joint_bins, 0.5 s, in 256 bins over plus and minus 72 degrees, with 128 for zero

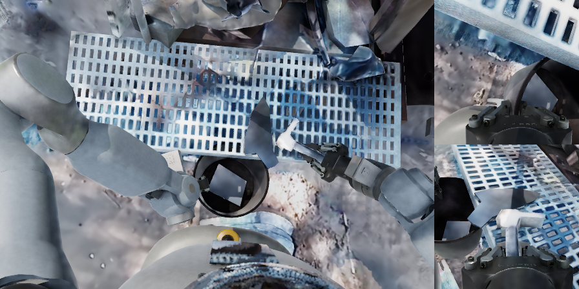R joints -70 35 0 104 7 -11 -25, 361 -167 691, 41 54 -73, 90 -39 22, 21. L joints 172 67 -67 -100 -161 -34 -26, 267 93 566, 20 -10 -98, 33 -93 16, 13. Camera 115 27 1706, 23 2 -97, 8 -100 0

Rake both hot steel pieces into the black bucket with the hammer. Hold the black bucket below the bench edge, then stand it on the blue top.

121 126 128 137 128 124 133 1 128 128 128 128 128 128 128 0
